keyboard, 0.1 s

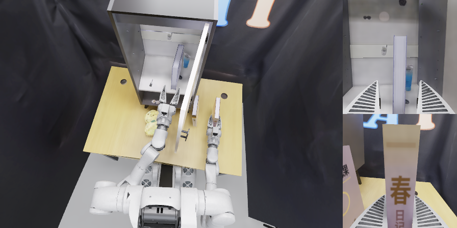R 335 1260 472, 21 26 94, 98 -10 -19, 48. L 12 946 533, 21 2 98, 98 0 -21, 74. Camera 1420, 1 93 37, 100 -1 0

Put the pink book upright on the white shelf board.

R> d2 r5 s1 j1 x44
